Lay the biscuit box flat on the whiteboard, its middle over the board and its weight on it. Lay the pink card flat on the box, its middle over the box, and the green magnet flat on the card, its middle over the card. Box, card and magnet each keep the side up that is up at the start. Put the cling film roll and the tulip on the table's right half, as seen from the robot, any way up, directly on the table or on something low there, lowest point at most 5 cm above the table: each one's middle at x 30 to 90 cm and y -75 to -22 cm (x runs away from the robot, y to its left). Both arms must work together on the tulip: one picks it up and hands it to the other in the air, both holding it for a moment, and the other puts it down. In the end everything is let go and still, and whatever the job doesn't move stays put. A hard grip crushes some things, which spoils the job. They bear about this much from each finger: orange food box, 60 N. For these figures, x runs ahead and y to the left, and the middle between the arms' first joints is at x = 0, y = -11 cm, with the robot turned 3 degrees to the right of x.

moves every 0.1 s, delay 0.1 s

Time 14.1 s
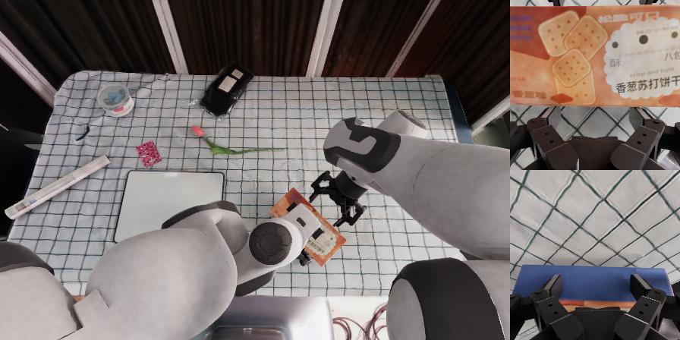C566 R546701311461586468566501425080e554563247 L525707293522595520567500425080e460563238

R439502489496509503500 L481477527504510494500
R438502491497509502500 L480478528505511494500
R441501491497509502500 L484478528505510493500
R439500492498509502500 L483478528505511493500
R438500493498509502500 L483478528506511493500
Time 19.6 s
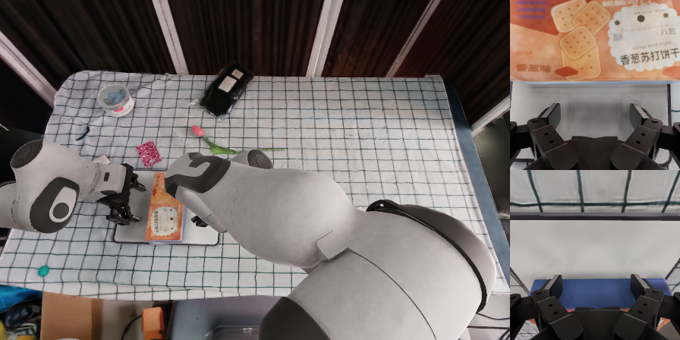C566 R459710318446584500500500400080e528573253 L422710318535594500501500400080e371580230

L502499501
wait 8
L498500499
L498500499
L498500499
hold
hold
hold
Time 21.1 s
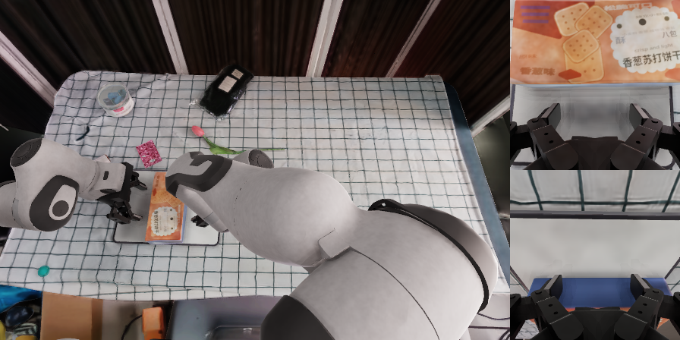C566 R459710318445584500500500400080e528573253 L422709318536593500500500400080e370581230

hold
hold
hold
hold
R500486501 L501486499500500500482
R501472501 L501472499500499500482
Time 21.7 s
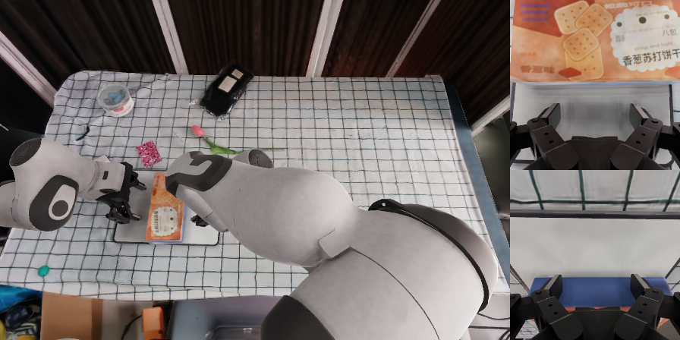C566 R459710318445584500500500400080e529572252 L422709318536593500500500400077e371580229

R510462500500501498500 L491464501500497501485
R519456497499500497500 L480462502500496504495
R534463493499500495500 L467473503500493506500
R545472488498500494500 L459482505500491507500
R553484485498500492500 L455491506500489508500
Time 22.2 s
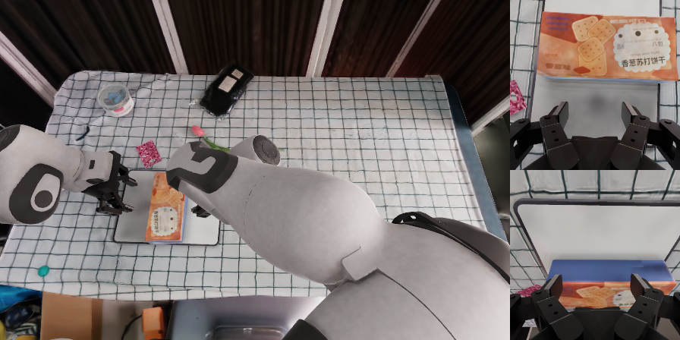C566 R462699322445584502500502400080e532568247 L417698320534594502506500400062e374575223

R556491484498500492500 L453495509499488508500
R556495485498500492500 L452497511499487508500
R556495486498499493500 L451499513499486508500
R555495486498499493500 L451500514498485508500
R554494487498499493500 L451501514498485509500
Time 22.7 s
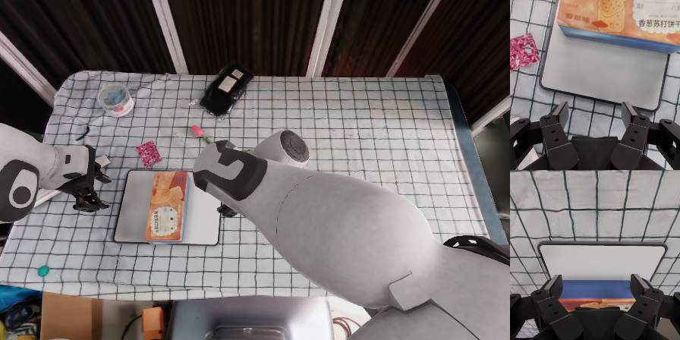C566 R480697321452587502499502400080e537563242 L400696321525597505520500402062e378570221

R554494487498499493500 L452501516498485509500
R553493487498499493500 L452500516498485509500
R553493487498500493500 L452499517498485509500
R552494487498500493500 L451499516497486509500
R552494487498500493500 L451500516497486508500
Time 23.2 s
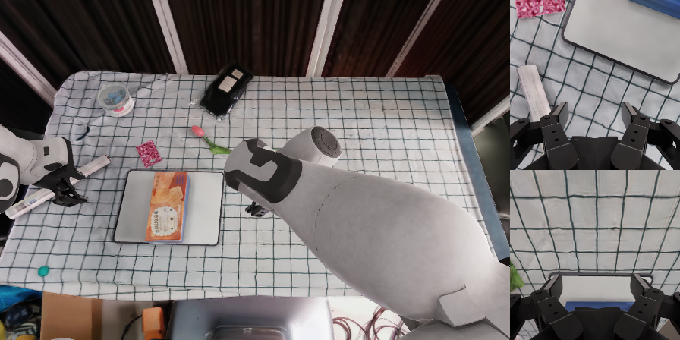C566 R501696321458591501500501400080e543560238 L381696325514599506538500407062e381568225

R551494487498500493500 L451501515496486508500
R551494487498500493500 L451501515496485508500
R551494487499500493500 L451502515496485508500
R551494487499500493500 L450502515496486508500
R550494487499500494500 L449503514495486508500
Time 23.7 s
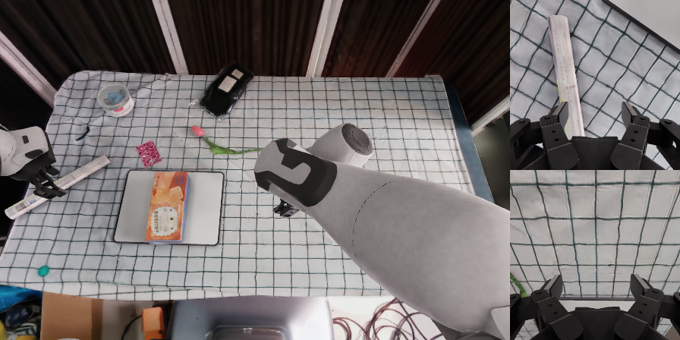C566 R517695321464593501499501400080e547558236 L366695328507600503552499415062e382569229

R550494487498499494500 L462504512496490507500
R550494488498499494500 L476505510498494505500
R550494488499499493500 L488508508499497503500
R550494489499499493500 L493509506
R549494488499499493500 L494510505
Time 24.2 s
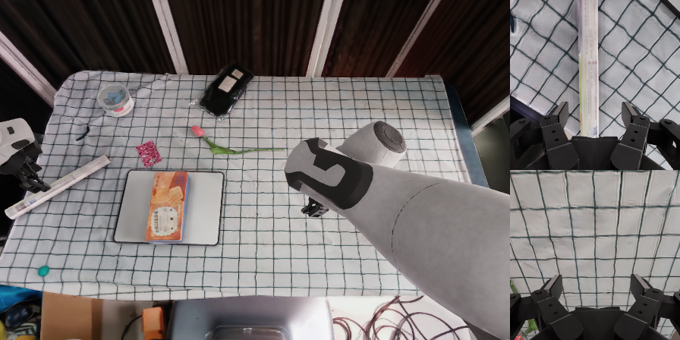C566 R536695321470596501499501400080e551557234 L357694330502600501560500420062e382570232

R548494488499499494500 L494509505
R548495489499499494500 L495508505
R548495489499498494500 L497506505
R548495489499498494500 L498503504
R548495489499497494500 L499501502
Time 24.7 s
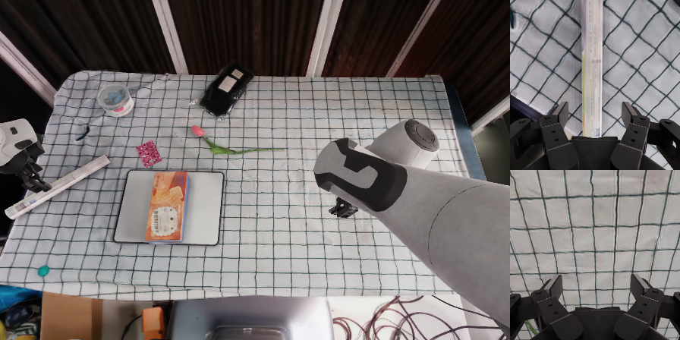C566 R554694320477597501497501400080e555556233 L356696331500600500561500420062e381572233

R548495490499497494500
R548495492499497494500 L500498499
R548494493499497494500 L500498499
R548494495499497494500 L500498499
R548494496499497494500 L500498498
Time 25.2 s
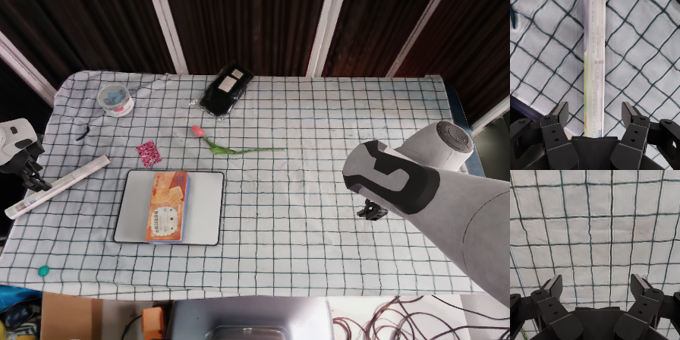C566 R572693319484599501498501400080e558556232 L355697332501600500561500421062e380572234

R548495496499497494500 L500498498
R549496497499497494500 L500498498
R549498497499497494500 L500498498
R550499498498497494500 L500498498
R550501498498497493500 L500498498
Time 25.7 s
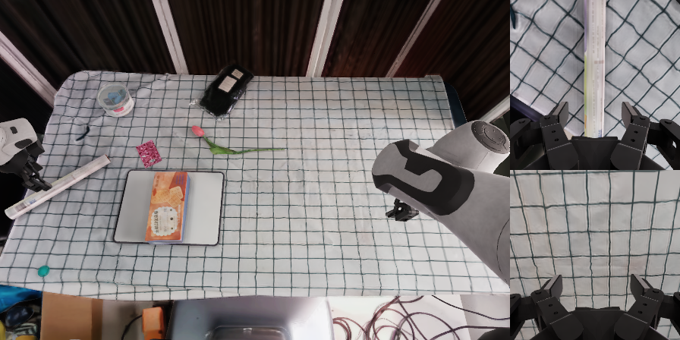C566 R590691318490599502498502400080e561556232 L355696332500600500561500421062e380572234

R536502499498497495500 L501499498
R533503500498497495500
R530503500498497495500 L502500499
R531502500498497495500 L502501499
R524502500498498496500 L502501499
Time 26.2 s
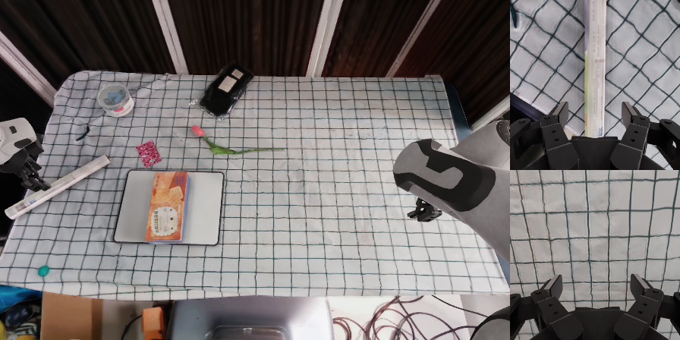C566 R603691318494600502498502400080e563557234 L355696332500600500561500421062e381572234

R522502500498498496500 L502500499
R519502499498497496500
R518502499498497496500
R518502499498497497500
R517502499498497497500
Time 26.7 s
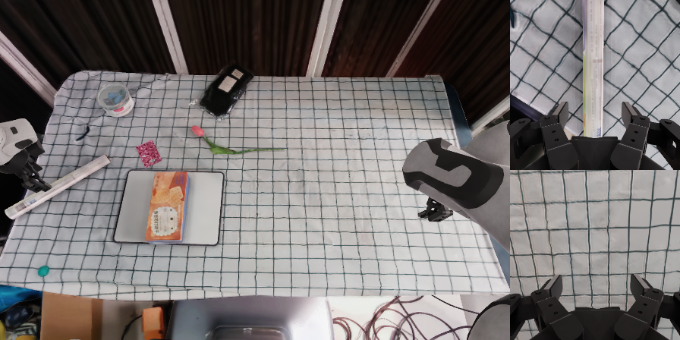C566 R609691318497600502498502400080e564558235 L355696331500600500560500420062e381572234

R516502499498497497500
R516502499498497497500
R515502499498498497500
R512502499498498497500
R509502499498497498500
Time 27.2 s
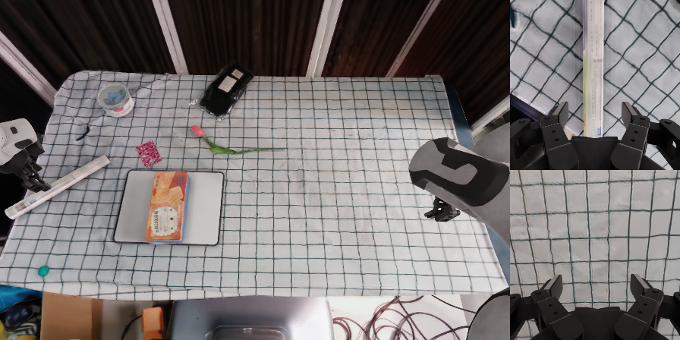C566 R613691318498600502498502400080e565558236 L355696331500600500560500420062e381572234

R506502499498497498500
R505502499498497498500
R505501499498498498500
R505501499498498498500
R504501499
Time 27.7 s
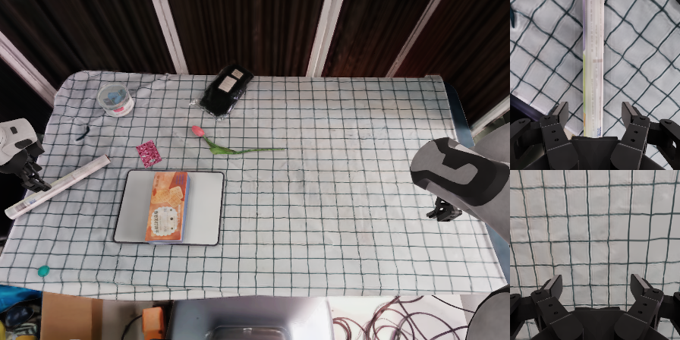C566 R614691318499600501499501400080e565558236 L355696331500600500561500420062e381572234

R503501499
hold
hold
hold
hold
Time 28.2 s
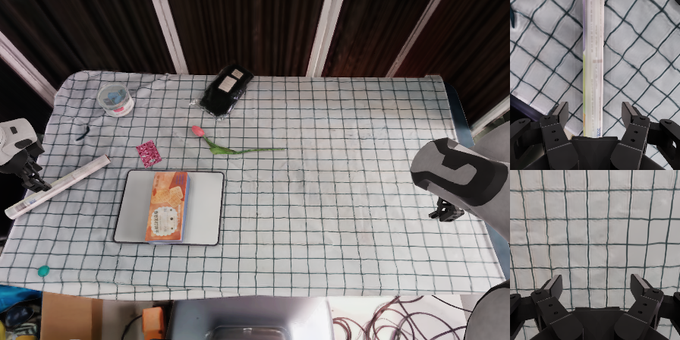C566 R615691317500600500500500400080e566559237 L355696331500600500561500421062e381572234

hold
L497514505
L495525509500501500500
L494527509
L494532509
L492533509
L490531508
L491528507
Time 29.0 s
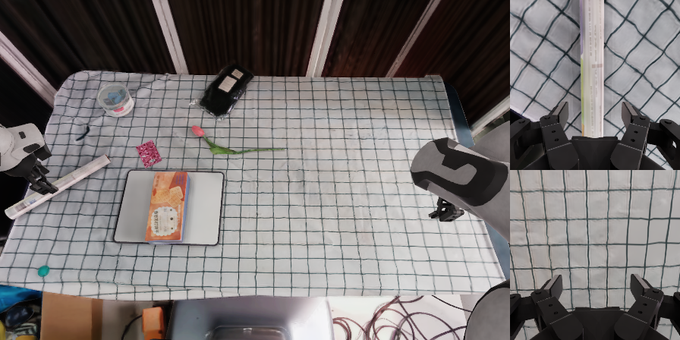C566 R615691318500600500499500400080e566559237 L356703332501600500560499420062e379575237

L492525506
L492521506
L492519506
L492515506
L493515505
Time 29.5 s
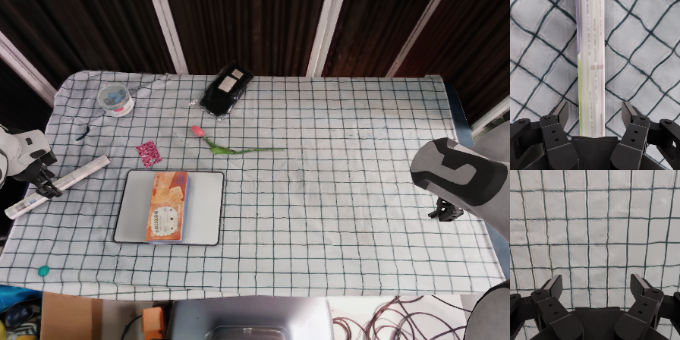C566 R615691318500600500499500400080e566559237 L356709332502600500559498419062e377578239

L493515504
L494516503
L494515503
L494513504
L494511504
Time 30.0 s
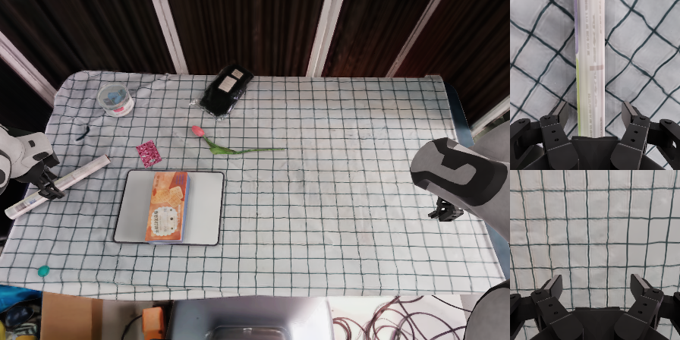C566 R615691318500600500499500400080e566559237 L356712332502600500559499419062e376579240

L493509504
L493508504
L493508504
L494507504
L496506504
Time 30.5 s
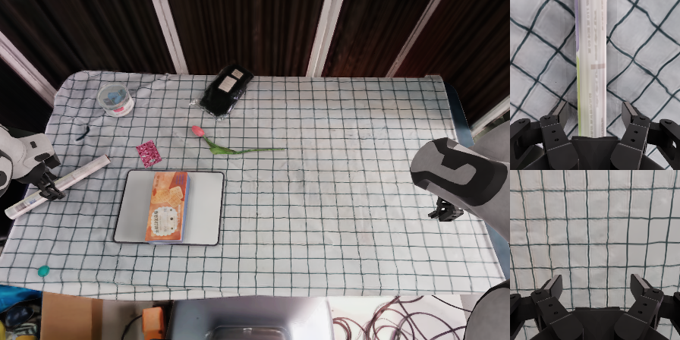C566 R615691318500600500499500400080e566559237 L355713332501600500560499420062e375580240

L498503503
L499501502
hold
hold
hold
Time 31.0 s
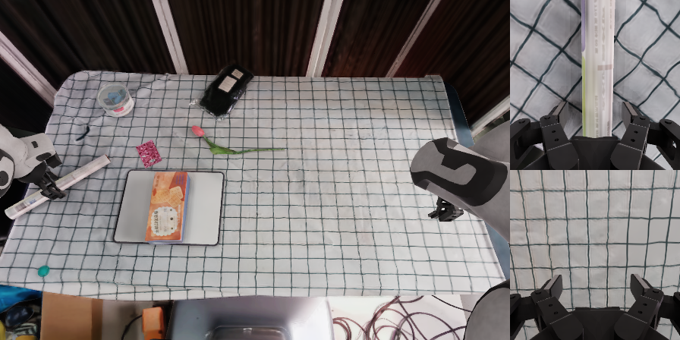C566 R615691318500600500499500400080e566559237 L355715333500600500560500420062e374582241

hold
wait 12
L501499498500501500460
L501500498500501500460
L501500499500501500460
L500500499500501500460
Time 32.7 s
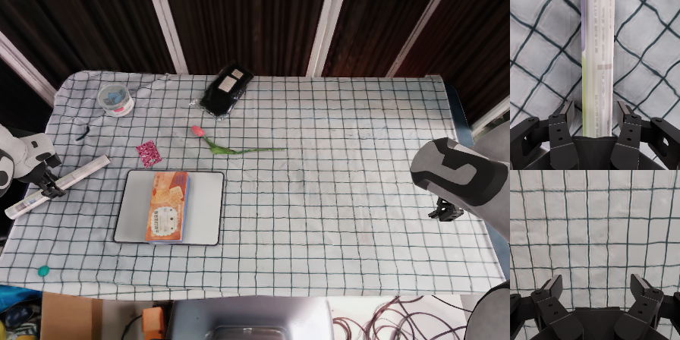C566 R615691318500600500499500400080e566559237 L355714333500600500560500420045e375582241

L500500500500501500460
L499500500500501500469
L499500500500501499470
L499500500500500499470
L499500501500500499470
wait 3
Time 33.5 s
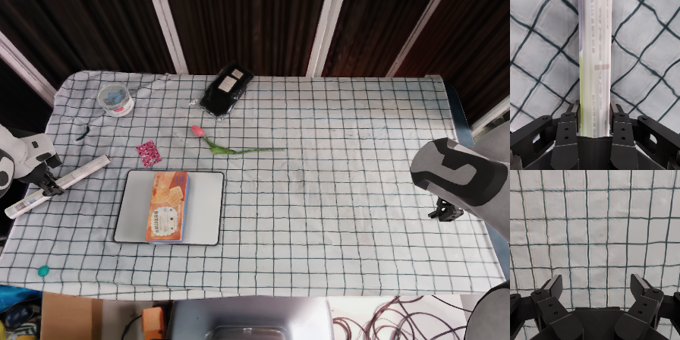C566 R615691318500600500499500400080e566559237 L355714333500600500560500420030e375581241

hold
L499478501
L500456501
L510440500500500500490
L520431498
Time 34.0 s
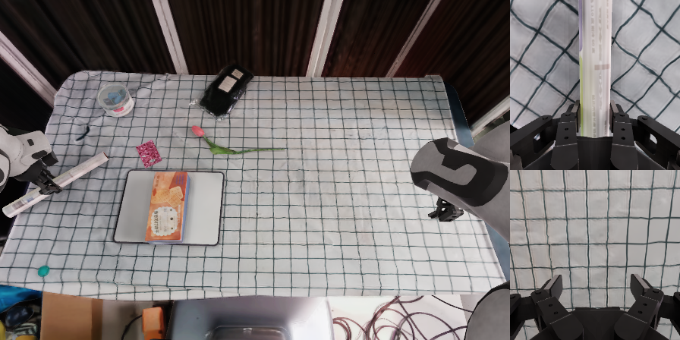C566 R615691318500600500499500400080e566559237 L355710333502600501560500420030e376579239

L535447494499502502490
L547466489498502502490
L552484486497502501490
L554495485497501500490
L553499487
